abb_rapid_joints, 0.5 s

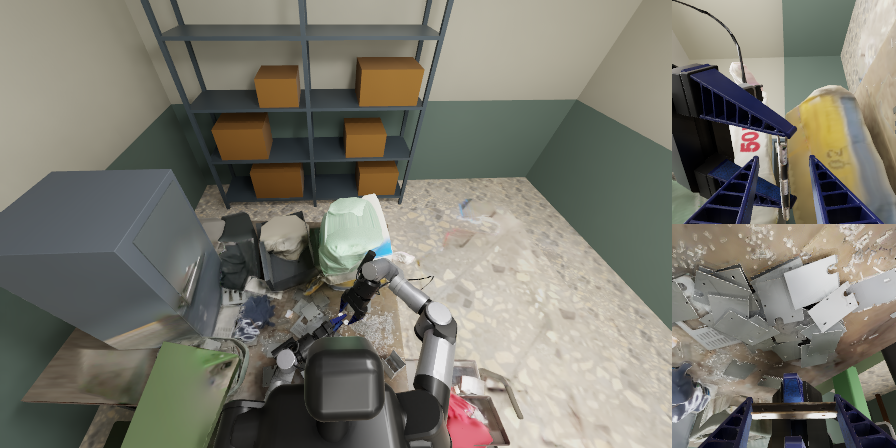R joints -80 -47 60 -68 -112 86 6, 391 -71 204, -24 39 -89, -85 -53 0, 58. L joints 0 6 -16 -105 89 38 -95, 389 -69 203, 53 -85 0, 0 0 -100, 38. Camera -60 0 1253, 69 -4 -72, -5 -100 1
T_ROB_R: MoveAbsJ [-80.3,-46.7,60.2,-68.5,-111.6,85.8,5.6], vmax, fine, tool0;
T_ROB_R: g_MoveTo 57.7;
T_ROB_L: MoveAbsJ [-0.4,5.6,-16.4,-104.6,88.9,37.6,-95.0], vmax, fine, tool0;
T_ROB_L: g_MoveTo 38.4;

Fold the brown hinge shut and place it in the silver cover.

T_ROB_R: MoveAbsJ [-80.5,-49.3,61.5,-63.4,-109.8,90.4,-0.3], vmax, fine, tool0;
T_ROB_R: g_MoveTo 47.1;
T_ROB_L: g_MoveTo 39.4;
